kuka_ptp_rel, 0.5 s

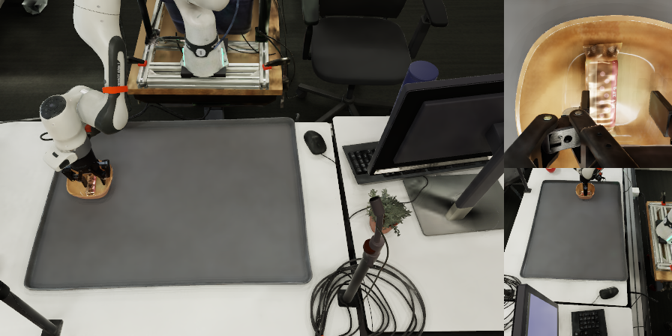R joints -34 38 4 -108 -3 146 -34, 548 -312 17, 0 1 -100, -14 99 1, 52. Camera 1310 198 1160, -58 0 -81, -1 100 0

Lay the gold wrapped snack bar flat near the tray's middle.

PTP_REL {A1 0.11, A2 0.02, A3 -0.14, A4 0.03, A5 0.08, A6 0.03, A7 -0.07}
